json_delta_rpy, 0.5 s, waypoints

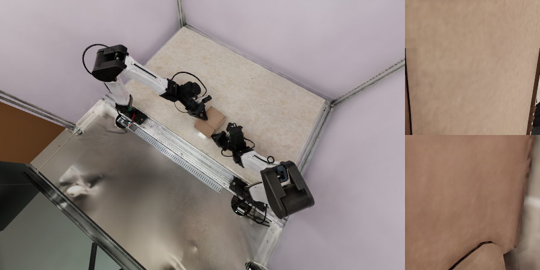R 145 -88 35, 7 78 -62, -2 -62 -79, 0. L 196 2 70, 5 -77 -64, 0 -64 77, 0. Camera -81 -171 819, 24 17 -96, 57 -82 0

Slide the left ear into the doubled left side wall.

{"right": {"position": {"x": -2.3, "y": -0.4, "z": -0.6}, "rotation": {"roll": 0.0, "pitch": -0.1, "yaw": 0.0}}, "left": {"position": {"x": 0.1, "y": 1.2, "z": -3.8}, "rotation": {"roll": 1.0, "pitch": 0.0, "yaw": 0.5}}}
